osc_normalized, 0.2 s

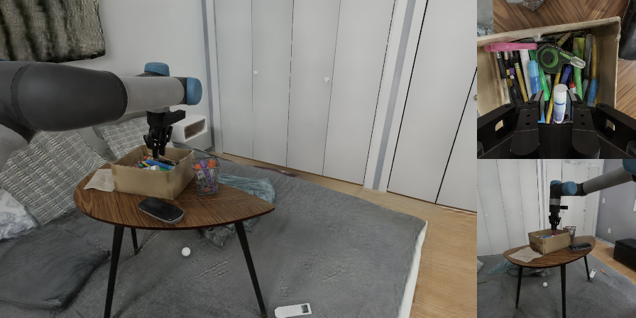R 832 33 136, 2 10 -99, -96 29 0, 28. Camera -159 -383 566, 91 12 -40, 13 -99 -1

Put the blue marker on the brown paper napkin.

[0.027, 0.016, -0.016, 0.007, -0.008, 0.022, 0.34]
